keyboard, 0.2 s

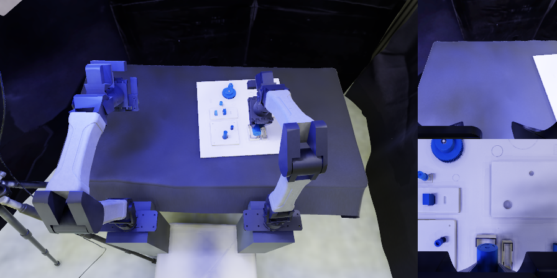R 188 848 508, -4 95 32, 100 2 6, 28. L -277 690 500, 0 67 74, 100 2 -1, 73. Camera 917, 0 88 47, 100 0 0

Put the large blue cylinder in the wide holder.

R> a2 f4 x28
